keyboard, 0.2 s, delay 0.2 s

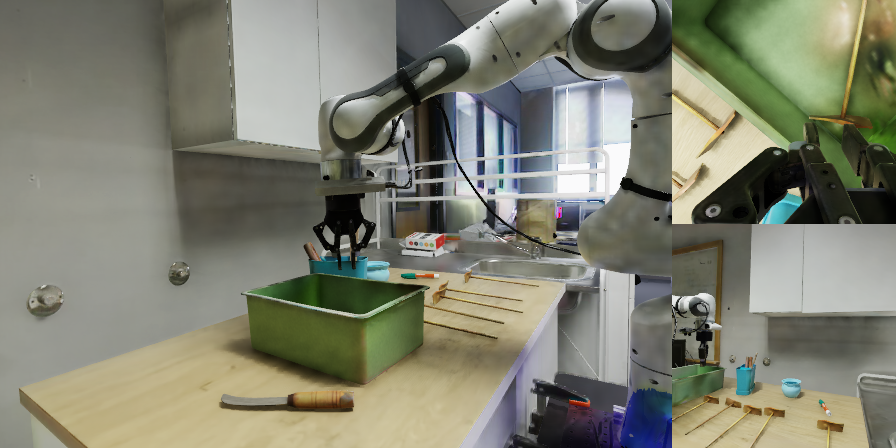R 18 137 822, 2 100 -2, -100 2 -4, 25. Camera 292, 0 6 100, 100 4 0

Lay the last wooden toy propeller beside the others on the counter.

> a6 f16 s5 e1 x1
